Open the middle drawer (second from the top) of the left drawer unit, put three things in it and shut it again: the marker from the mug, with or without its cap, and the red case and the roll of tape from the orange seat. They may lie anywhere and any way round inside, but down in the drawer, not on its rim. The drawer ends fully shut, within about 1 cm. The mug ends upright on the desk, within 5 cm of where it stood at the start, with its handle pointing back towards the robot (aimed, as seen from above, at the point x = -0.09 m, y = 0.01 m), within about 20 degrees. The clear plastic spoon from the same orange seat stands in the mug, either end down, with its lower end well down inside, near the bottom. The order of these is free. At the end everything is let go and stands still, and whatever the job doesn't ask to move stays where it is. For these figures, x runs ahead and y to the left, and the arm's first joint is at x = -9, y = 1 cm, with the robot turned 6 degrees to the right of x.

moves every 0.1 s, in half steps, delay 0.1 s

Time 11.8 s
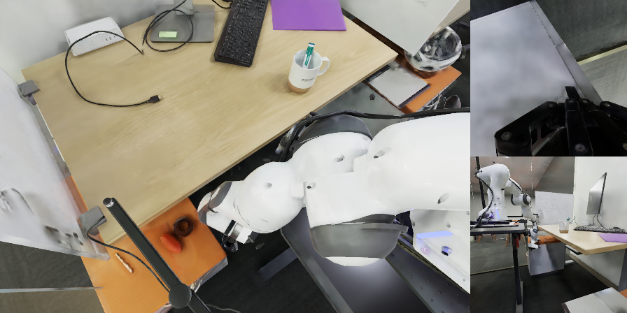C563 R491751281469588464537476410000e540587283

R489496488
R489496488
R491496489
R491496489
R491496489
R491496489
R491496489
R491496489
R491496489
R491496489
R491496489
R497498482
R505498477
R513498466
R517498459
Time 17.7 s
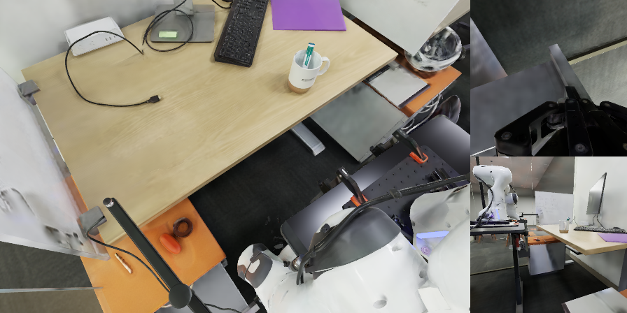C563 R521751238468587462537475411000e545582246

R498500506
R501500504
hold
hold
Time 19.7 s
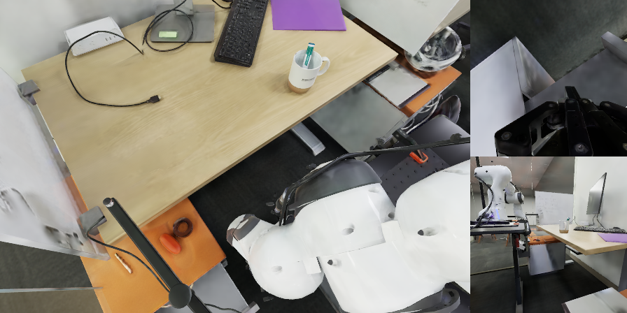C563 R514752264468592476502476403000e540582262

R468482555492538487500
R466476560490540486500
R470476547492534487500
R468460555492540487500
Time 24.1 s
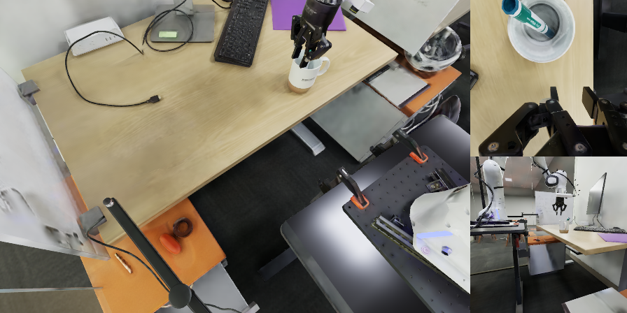C563 R546629390489599493547499412036e588486315

R512480502501480490500
R511482497501484490500
R510486495499484489500
R508486494499486489500
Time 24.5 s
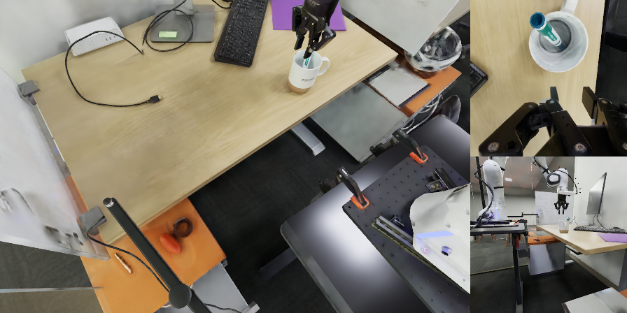C563 R548626396494600497556501417036e589486315

R507488492499488491500
R507490490499490491500
R507490490499490491500
R507490490499490491500
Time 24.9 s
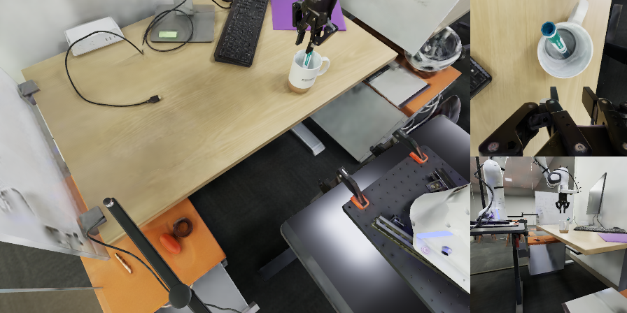C563 R549625399496600500562502421036e589486314

R507492490499492491500
R505494485498494493500
R504496480496498494500
R501498477496500494500
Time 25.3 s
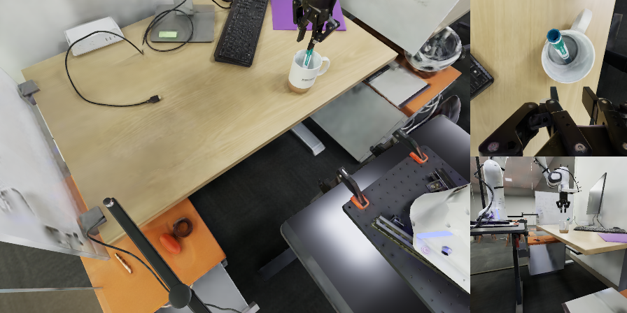C563 R550624401498600502565503424036e589486314

R501498477495500496500
R501498477495500496500
R502498475495500496500
R502500475495500496500
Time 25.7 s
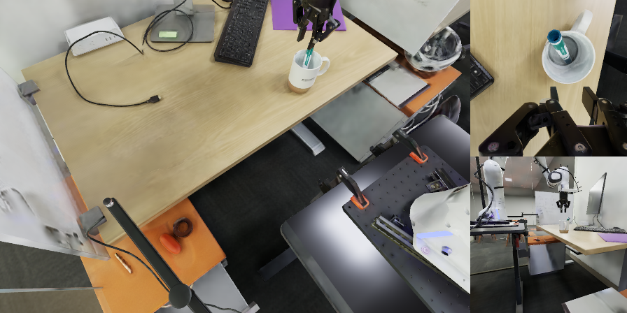C563 R550624401498600502565503424036e588486314

R500498479
R502498486
R503498490
R504496495
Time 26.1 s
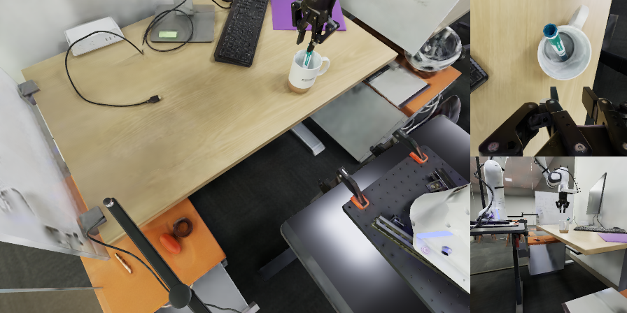C563 R550624399500600500566500425036e588486314

R503496497
R501496498
hold
hold
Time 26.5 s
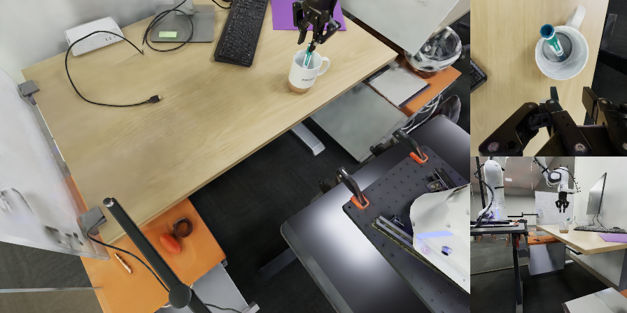C563 R550623398500600500565500424036e588486313

hold
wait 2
R521522499
R543540497
R553554498
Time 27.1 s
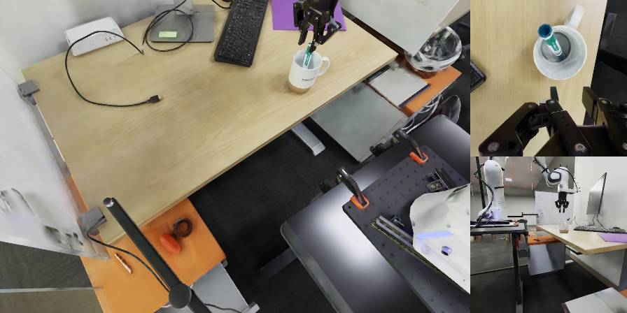C563 R551624397500600499565499424036e589485313

R553560505
R545558510
R534558513
R521554513
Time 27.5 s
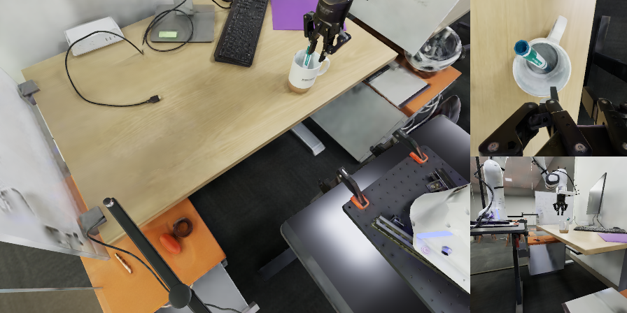C563 R560630395502600499564498423036e589486315

R515554513
R510554514
R508554513
R506542514
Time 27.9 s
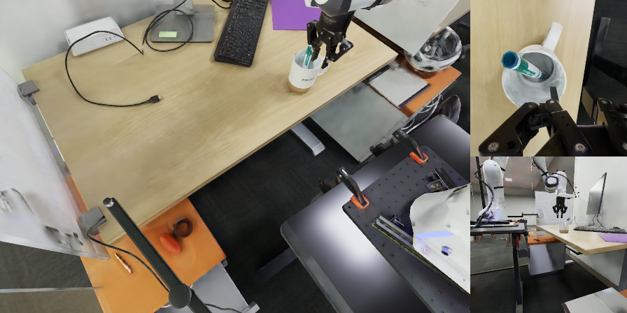C563 R563636395502600499564498423036e588488317

R503540516
R501538515
R501538515
R499534516
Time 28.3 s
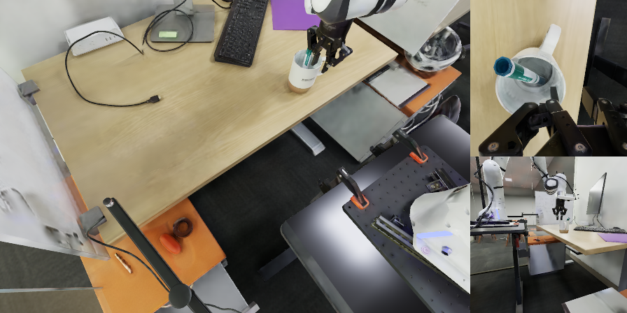C563 R564640395502600499564498423036e587490320

R499534516
R499532516
R498534518
R498536518
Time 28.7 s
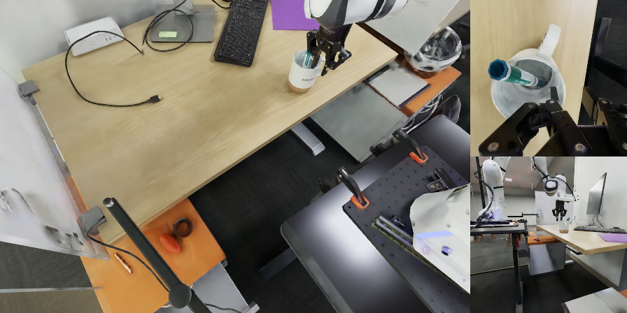C563 R564642395502600499564498423036e586491321

R498532518
R498526518
R496522520
R496518520
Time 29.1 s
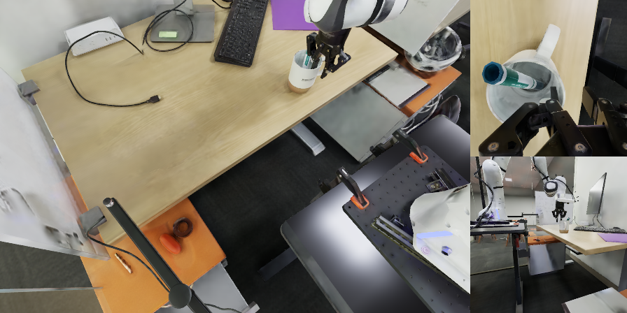C563 R565644394502600499564498423036e585492322

R495516522
R495516522
R496516518
R498514512
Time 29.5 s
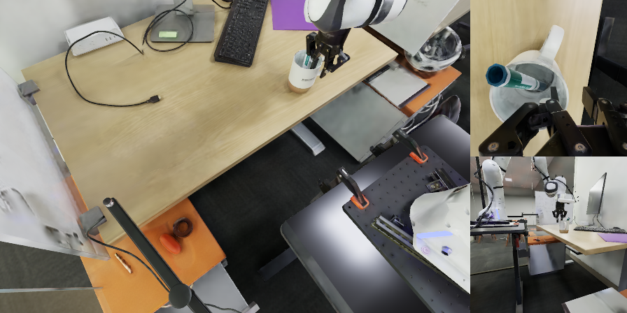C563 R564645396500600500564499423036e585493323

R498508508
R497502503
hold
R499496497
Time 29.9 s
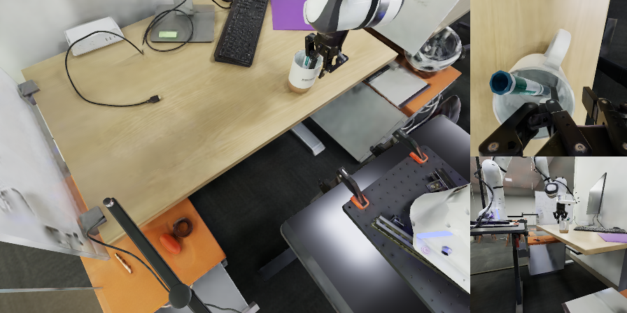C563 R564647397500600500565500424036e584494325

R501496496
R501496496
R501496496
R501496496
R501496496
R501496496
R501496496
R501496496499500497464
R501496496499500497464
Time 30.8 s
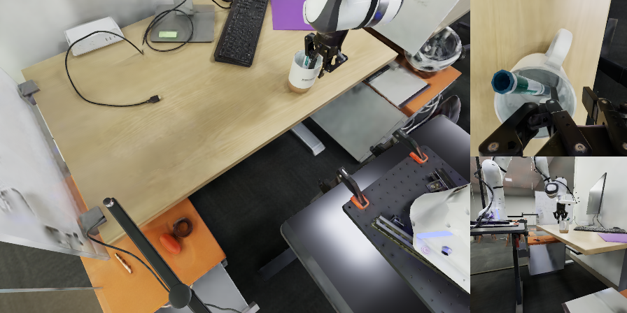C563 R564647397500600500565500424034e584494325

R501496496499500497468
R501496496499500497479
R501496496499500497489
R504498495499502497493
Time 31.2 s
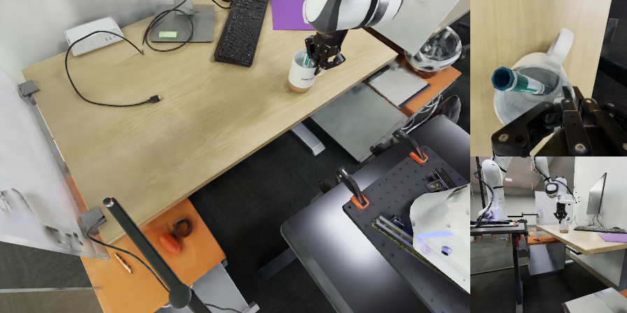C563 R564647397500600500565500424007e584494325

R505500497498502499493
R503500497498502499493
R503500497
hold
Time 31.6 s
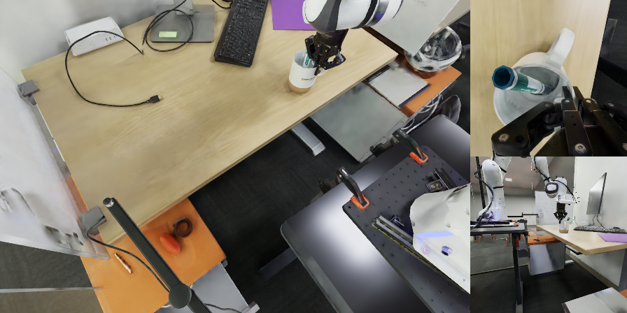C563 R564647397500600500565500424007e584494324

hold
hold
R500496500
R500492500
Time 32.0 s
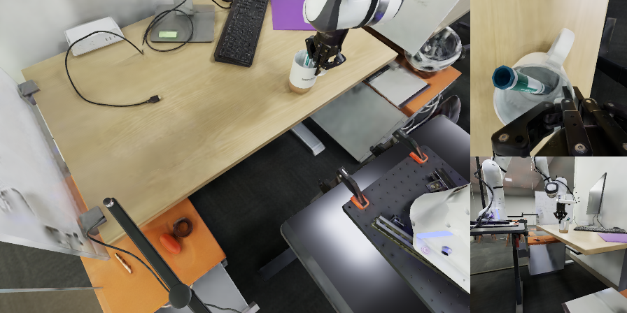C563 R564646397500600499565499424007e584494324

R497492497500516500493
R491492495502532501493
R485492493503544499493
R479492493504548501493
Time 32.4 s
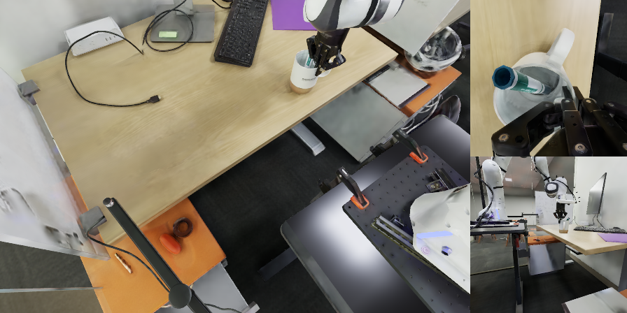C563 R564646396501600499557498418007e584494324

R475492494504552501493
R472492495503554503493
R473492500503554503493
R471494505503554503493
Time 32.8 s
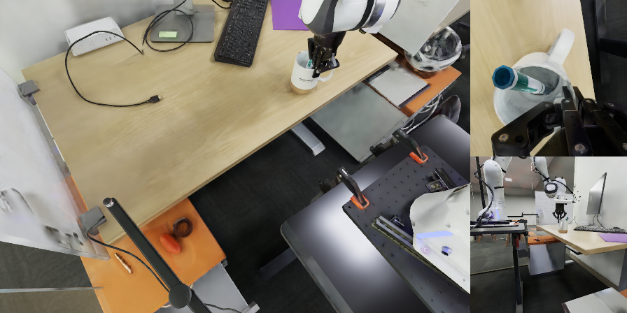C563 R562646394502600498534498406007e581494321

R472494510505554504493
R471496512506556502493
R472498514506556502493
R472500516504556501493e482510498
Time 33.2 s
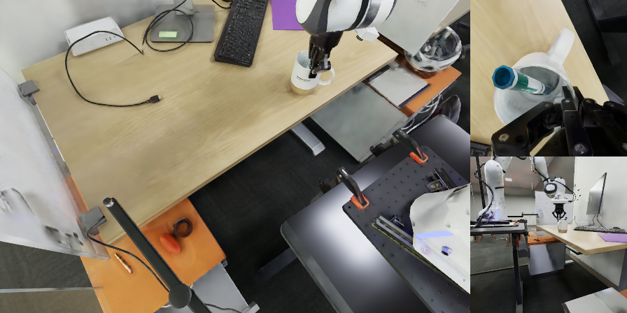C563 R559645392501600498507498400007e579494319

R470502520504554501493e481512500
R471502524504554501493
R470502528506554502493
R467502531506554502493
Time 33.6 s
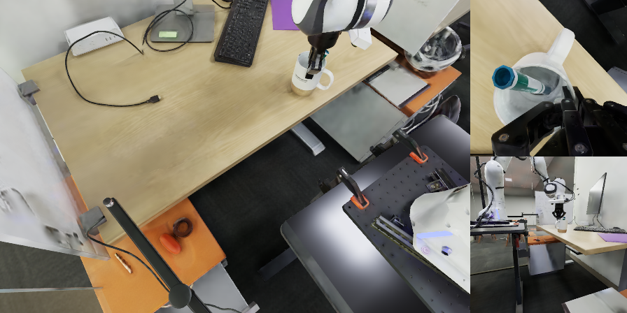C563 R557645392501600498478498402007e577494318

R467504531506554502493
R466504533504554501493
R468504534504554501493
R469504536506554500493
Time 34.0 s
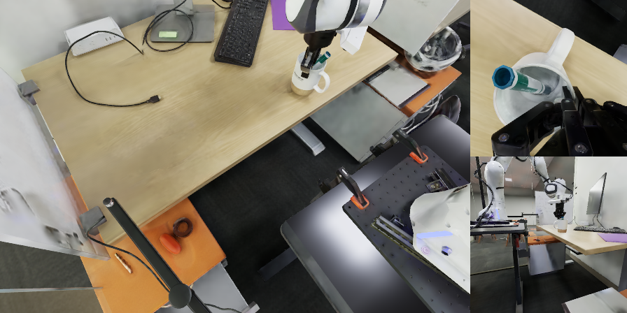C563 R554645392501600498452498412007e574495317

R474510534506538500493
R479516531506522500493
R483516528504510501493
R487512527504506501493
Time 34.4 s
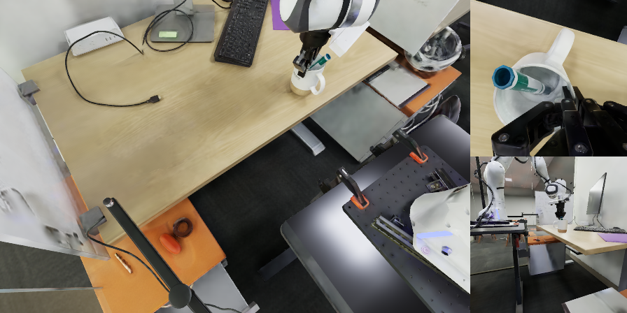C563 R552646393501600498437499422007e572496316

R487506527
R486504525
R486502525
R486502525
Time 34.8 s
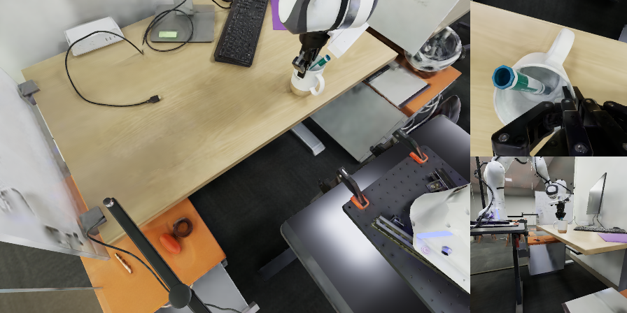C563 R552646394502600498436499424007e571497317

R489502522
R493504515
R498504508
hold
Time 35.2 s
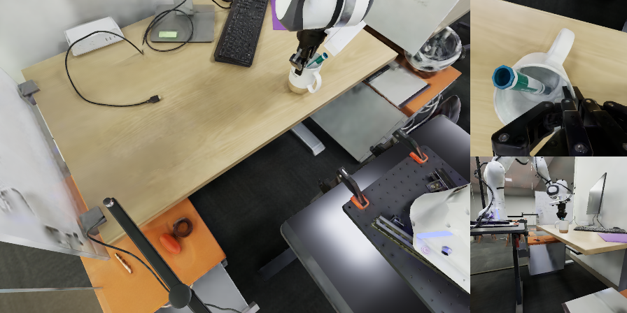C563 R551646397501600499434500425007e570498317

hold
hold
hold
hold
hold
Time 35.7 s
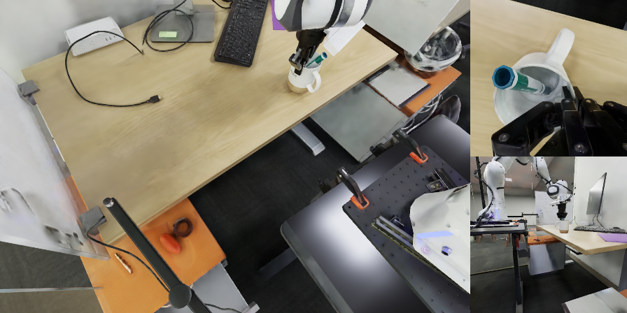C563 R551647397501600500435500424007e570499318

hold
hold
hold
hold
R501500498500500500533
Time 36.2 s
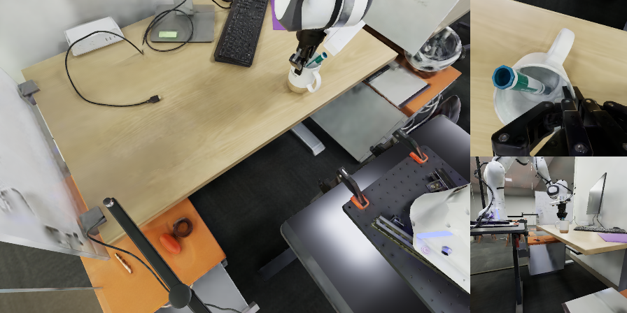C563 R551647397501600500435500424007e570499318

R501500498500500500533
R501500498500500500530
R501500498500500500520
R501500496500500500511
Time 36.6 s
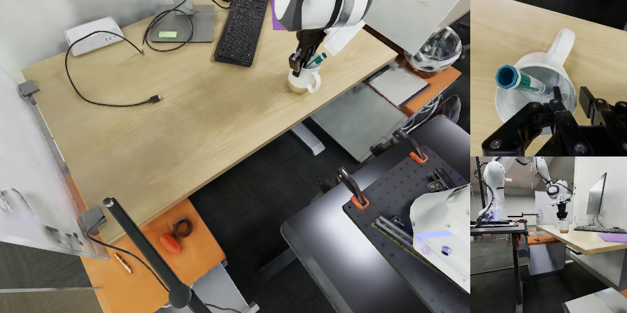C563 R551647397501600500435500424034e570499318

hold
hold
hold
hold
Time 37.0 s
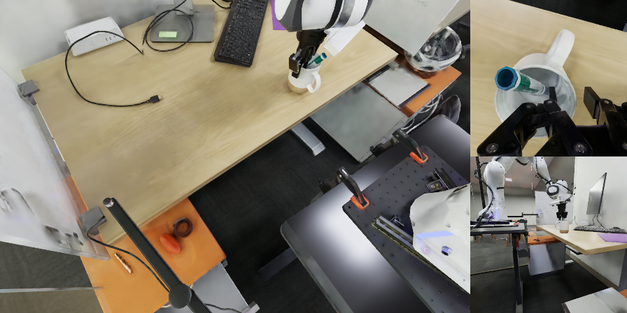C563 R551647397501600500435500424040e570499317

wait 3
R502454501500498500513
R506410502500494500513
R519398506500480500510
R533402502496466501500
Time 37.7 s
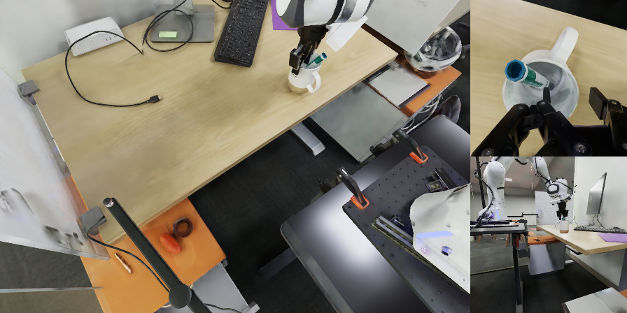C563 R551642399501600502437502422053e571497316

R551426504494458500500
R561450505494456500500
R557470506494464498500
R551482506494466498500
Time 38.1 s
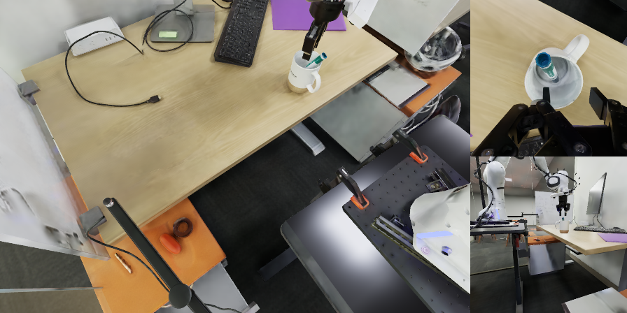C563 R556631401500600502453502412053e578490313

R542488507495470496500
R534492507496472499500
R528492505496476499500
R524492504496480499500
